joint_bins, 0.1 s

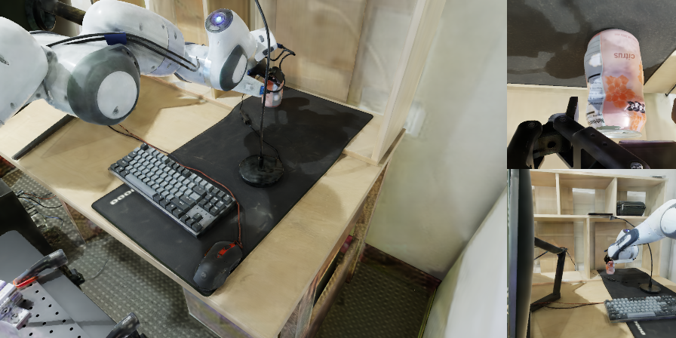R joints 4 71 2 -51 -4 165 0, 940 81 105, 68 6 -73, -9 100 0, 88. Camera 96 -487 614, 61 45 -66, 59 -81 0

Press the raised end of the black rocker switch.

128 125 128 125 125 121 120 255
